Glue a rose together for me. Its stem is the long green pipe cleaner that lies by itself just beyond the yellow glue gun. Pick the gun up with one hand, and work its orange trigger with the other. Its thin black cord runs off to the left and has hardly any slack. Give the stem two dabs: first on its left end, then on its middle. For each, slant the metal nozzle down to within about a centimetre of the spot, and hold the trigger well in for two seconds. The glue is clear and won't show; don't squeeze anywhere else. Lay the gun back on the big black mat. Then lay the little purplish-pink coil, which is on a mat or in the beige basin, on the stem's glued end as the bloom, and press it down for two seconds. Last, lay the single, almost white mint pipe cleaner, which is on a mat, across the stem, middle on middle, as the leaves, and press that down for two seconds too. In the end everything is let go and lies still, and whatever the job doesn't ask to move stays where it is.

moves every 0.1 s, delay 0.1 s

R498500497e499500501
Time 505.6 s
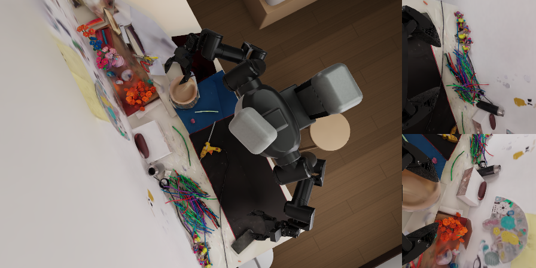C587 R457816344446558439424499565093e571798363 L557818146419558492491502600093e639799227

R494499489500498502500e496500502
R488496477499496503500e492501505
R483494465499494504500e486501508
R480493453499492506500e482501509
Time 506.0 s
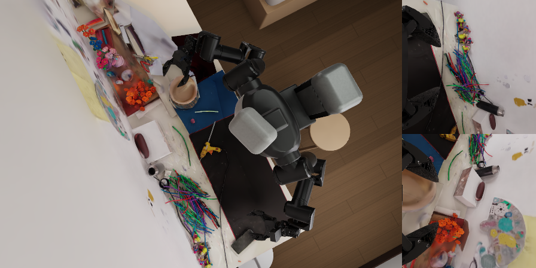C587 R454816338446556437423497564093e569798364 L557818146419558492491502600093e639799227

R481492442498490507500e480501510
R484491433497489507500e477500511
R489492426496489506500e474499512
R497494420496488505500e472498513
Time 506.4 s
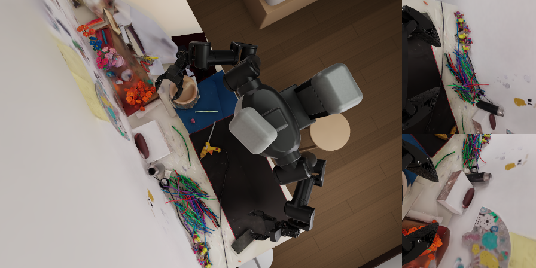C587 R445813315449549429416491554093e560798369 L557818146419558492491502600093e639799227

R507496417497488505500e471496513
R517499417497488503500e470495513
R527504420497488501500e469493513
R536510426498489500500e469491513
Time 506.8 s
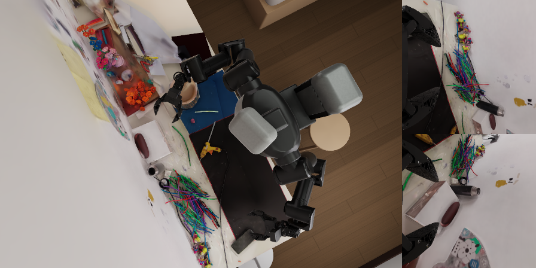C587 R447812283457543420410488542093e549797374 L557818146419558492491502600093e639799227

R545517434500489498500e471490512
R552523444501490496500e471488512
R556527455503492495500e473486512
R560533468505493495500e475485512
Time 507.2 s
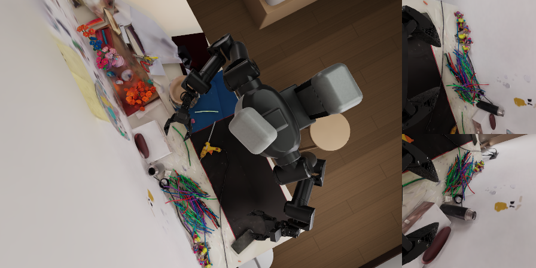C587 R464820258468544416405491531093e537792379 L557818146419558492491502600093e639799227

R560536481506495494500e477484511
R559539493507496493500e479483511
R556539503508497494500e481483510
R551538512510498494500e483483509
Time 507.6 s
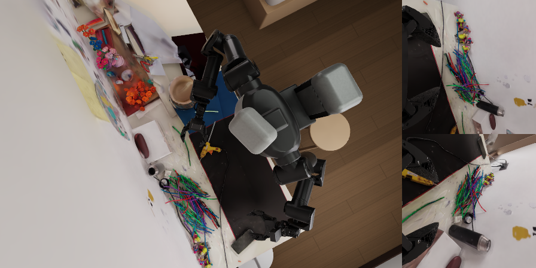C587 R486835252476554419404496526093e528786384 L557818146419558492491502600093e639799227

R547535517510498494500e485485507
R539530521509499496500e487485507
R533525522508500496500e490486506
R527520521507500497500e492489505
